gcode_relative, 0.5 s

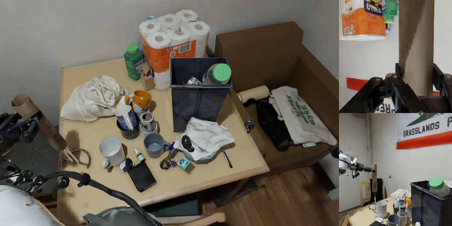R 607 319 383, 84 -48 -26, 50 87 1, 46. Camera 149 0 919, 56 -13 -82, -23 -97 0

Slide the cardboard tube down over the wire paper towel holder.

G91 G1 X-0.6 Y-0.4 Z-59.7 A0.0 B0.0 C0.0 S45.3
